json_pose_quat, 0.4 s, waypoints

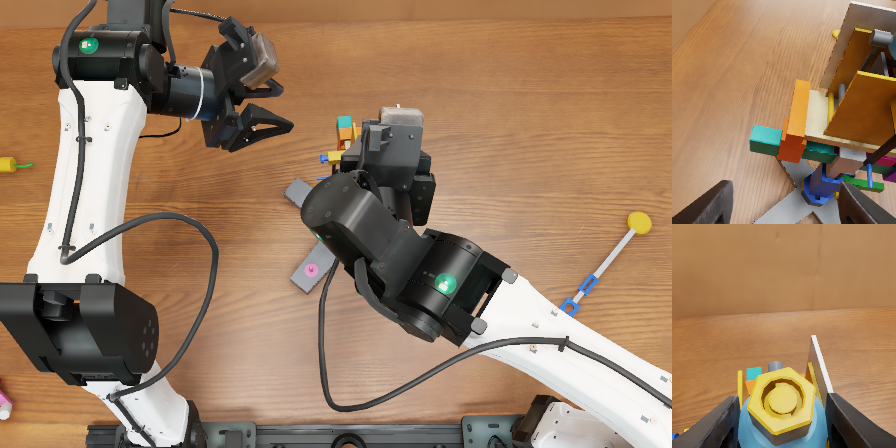R 322 -24 331, 92 -4 -40, -5 -100 -2, 45. L 394 98 300, 14 -82 -55, -97 -23 10, 54. Camera 21 36 913, 34 -1 -94, -2 -100 0
{"right": {"position": [0.322, -0.024, 0.331], "rotation": [0.005, 0.837, -0.025, 0.547], "gripper": 0.045}, "left": {"position": [0.394, 0.098, 0.300], "rotation": [0.327, 0.705, -0.526, 0.347], "gripper": 0.054}}

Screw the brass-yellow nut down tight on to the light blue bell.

{"right": {"position": [0.284, -0.043, 0.371], "rotation": [-0.008, 0.862, -0.032, 0.506], "gripper": 0.040}, "left": {"rotation": [0.323, 0.703, -0.529, 0.349], "gripper": 0.053}}
